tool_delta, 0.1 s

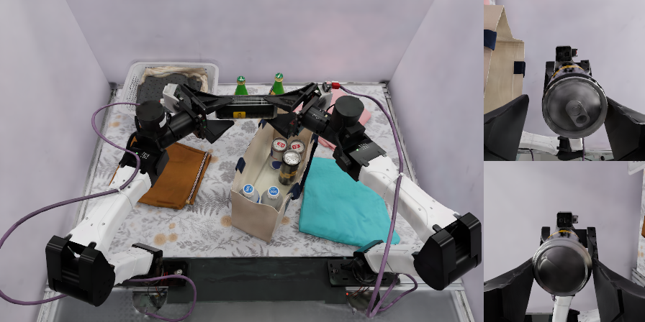R 62 587 508, -77 2 63, -1 100 -5, 58. L -41 596 502, 77 4 64, 1 -100 4, 80. Camera 971, -1 86 52, 100 1 0

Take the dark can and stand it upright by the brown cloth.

R500500500500500500459 L501508500498501501499
